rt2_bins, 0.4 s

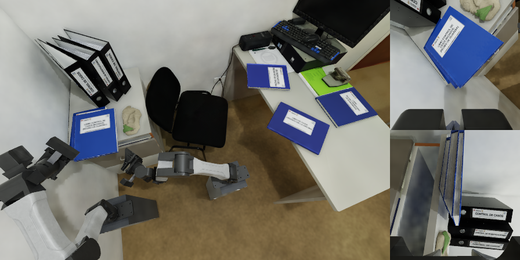R 283 179 27, 77 64 -6, 2 7 100, 46. L 215 393 253, 63 5 -77, -63 -55 -55, 0. Camera -92 -87 906, 41 -12 -91, -29 -96 0

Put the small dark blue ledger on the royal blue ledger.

0 147 89 141 127 129 120 98 128 128 128 128 128 128 255
